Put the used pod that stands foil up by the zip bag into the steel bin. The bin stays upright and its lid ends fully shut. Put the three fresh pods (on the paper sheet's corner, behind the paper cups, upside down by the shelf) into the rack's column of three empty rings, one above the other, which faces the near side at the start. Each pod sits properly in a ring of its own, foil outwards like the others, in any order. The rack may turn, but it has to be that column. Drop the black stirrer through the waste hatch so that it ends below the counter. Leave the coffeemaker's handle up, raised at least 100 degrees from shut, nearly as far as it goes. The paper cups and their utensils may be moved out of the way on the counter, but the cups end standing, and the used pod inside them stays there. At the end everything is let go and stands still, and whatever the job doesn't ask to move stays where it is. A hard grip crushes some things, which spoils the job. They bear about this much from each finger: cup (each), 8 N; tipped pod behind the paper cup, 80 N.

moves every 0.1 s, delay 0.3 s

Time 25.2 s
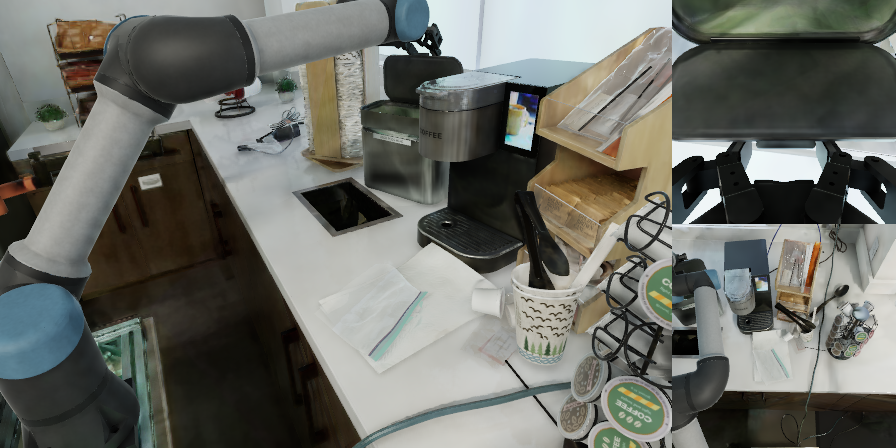C530 R548541526551570551429500570058

R488500488
R489499489
R493499493
R494500494
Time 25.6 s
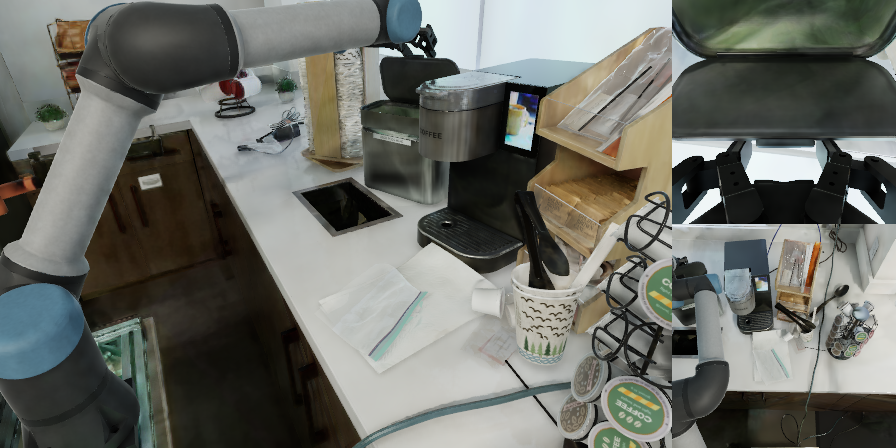C530 R545541522551570551429500570058

R494501494
R492501493
R493501493
R494500494
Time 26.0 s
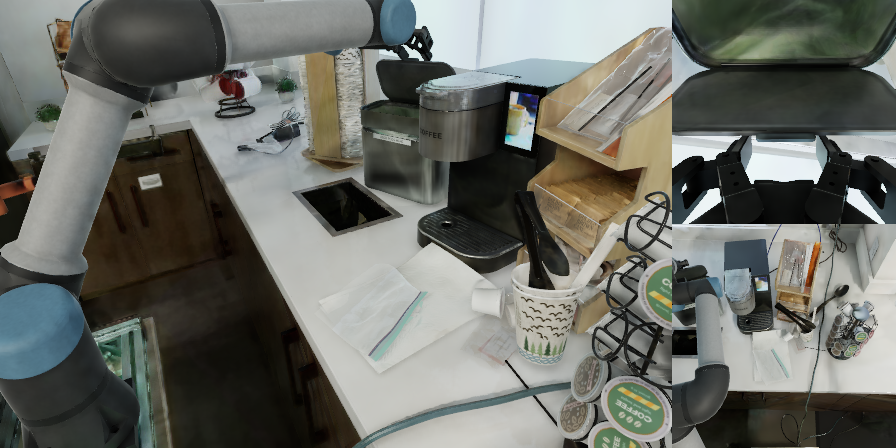C530 R542542520551570551429500570058

R494501494
R494500495
R495500496
R495500496
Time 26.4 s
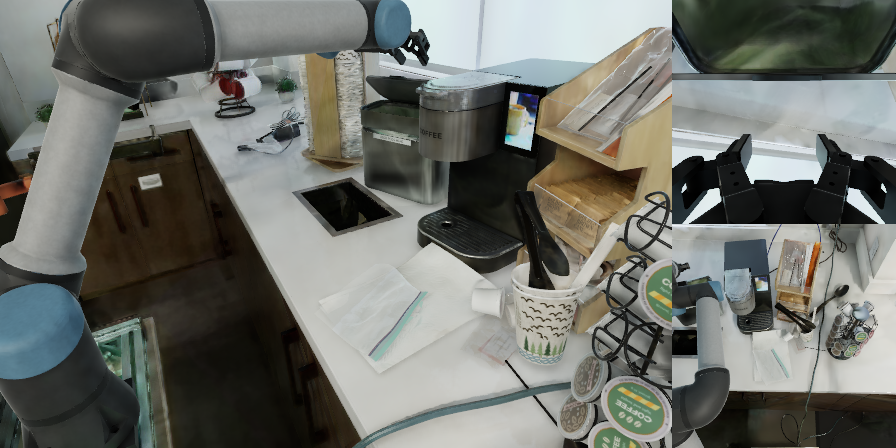C530 R540543517551570551429500570058

R496500496
R495494496500500500460
R495487496501500500460
R495486496501500500460
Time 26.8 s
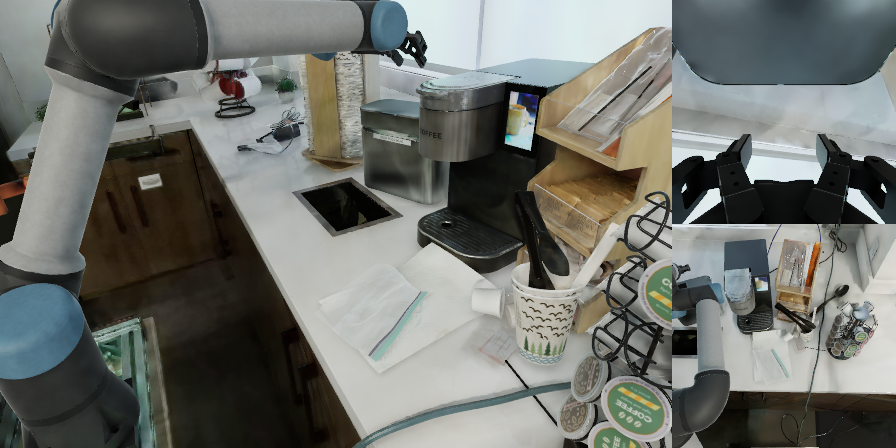C530 R538543516551570551429500570058

R497491497500500500460
R499496499500500500473
R499498500500500500487
hold
